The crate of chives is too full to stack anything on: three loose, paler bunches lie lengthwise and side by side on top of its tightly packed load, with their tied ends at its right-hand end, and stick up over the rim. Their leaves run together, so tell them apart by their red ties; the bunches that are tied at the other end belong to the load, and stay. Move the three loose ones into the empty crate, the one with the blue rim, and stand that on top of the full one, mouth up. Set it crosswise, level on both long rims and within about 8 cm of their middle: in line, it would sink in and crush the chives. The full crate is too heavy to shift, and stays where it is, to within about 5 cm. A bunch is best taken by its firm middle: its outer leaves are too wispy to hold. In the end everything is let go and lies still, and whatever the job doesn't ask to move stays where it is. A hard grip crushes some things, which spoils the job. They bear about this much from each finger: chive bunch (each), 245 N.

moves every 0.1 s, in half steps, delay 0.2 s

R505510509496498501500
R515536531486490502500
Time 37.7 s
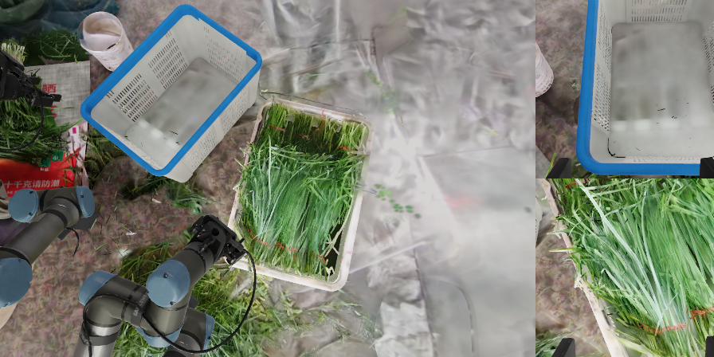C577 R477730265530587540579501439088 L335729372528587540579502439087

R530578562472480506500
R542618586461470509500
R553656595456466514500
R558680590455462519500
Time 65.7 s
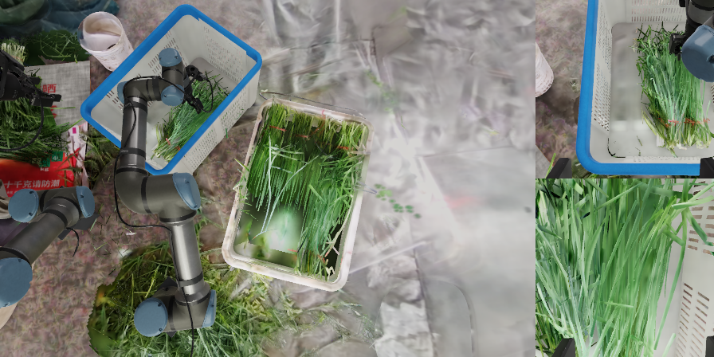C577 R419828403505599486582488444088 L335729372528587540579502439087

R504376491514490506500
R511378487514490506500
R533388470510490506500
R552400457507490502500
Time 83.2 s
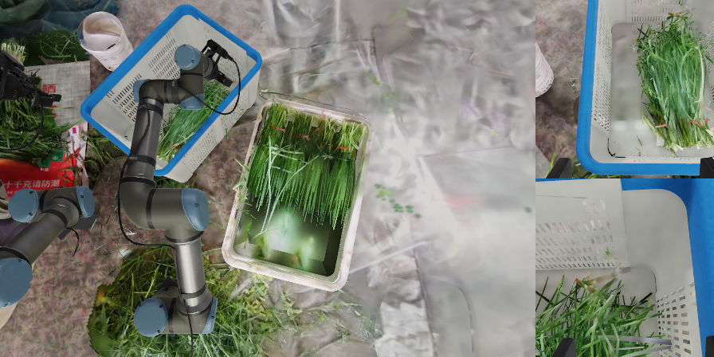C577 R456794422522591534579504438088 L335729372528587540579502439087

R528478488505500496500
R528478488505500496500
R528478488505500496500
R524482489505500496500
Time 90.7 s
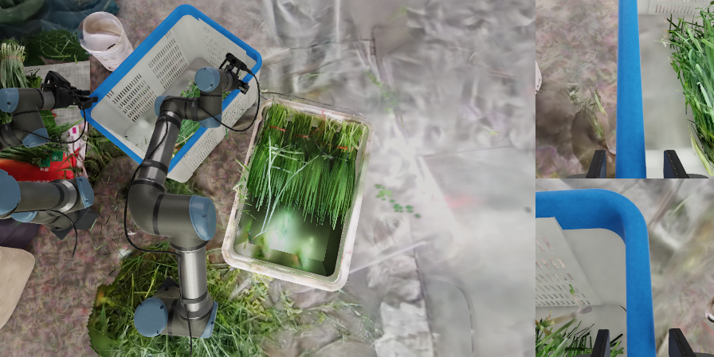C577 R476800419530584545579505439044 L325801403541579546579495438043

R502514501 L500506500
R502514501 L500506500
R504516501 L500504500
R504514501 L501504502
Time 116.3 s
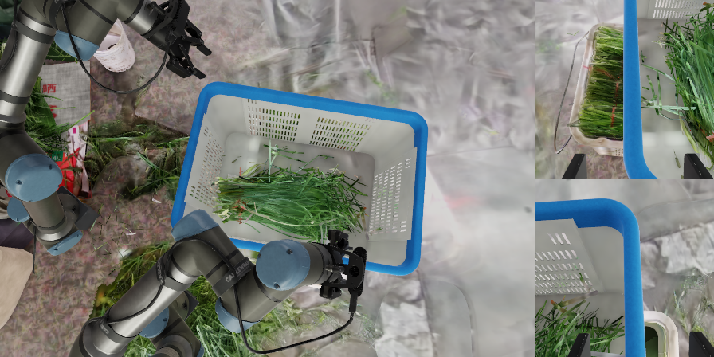C577 R550697243554584495484505401070 L461696372560579486484494401069

hold
hold
hold
hold
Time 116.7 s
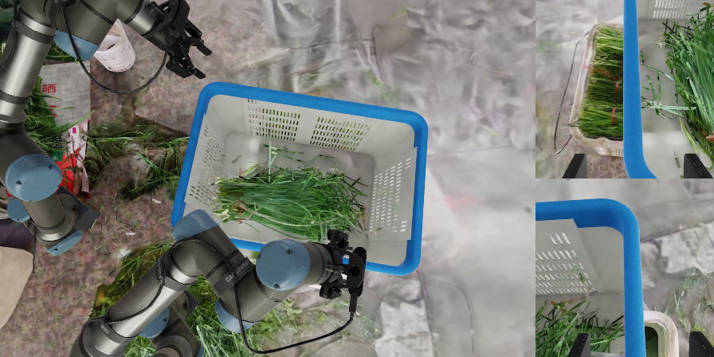C577 R550697243554584495484505401070 L461696372560579486484494401069

done
